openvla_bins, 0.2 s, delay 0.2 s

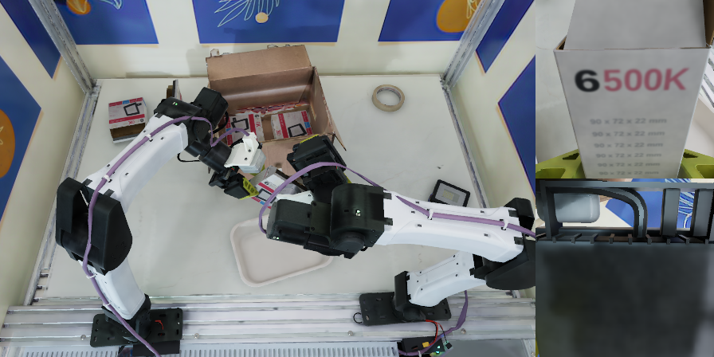R 112 -36 716, 7 -70 71, -55 -62 -56, 90. L -22 13 830, 74 54 40, -32 81 -49, 37. Camera 942, -1 -51 -86

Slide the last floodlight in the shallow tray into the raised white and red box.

126 130 134 126 130 127 196 127 128 129 107 112 117 71
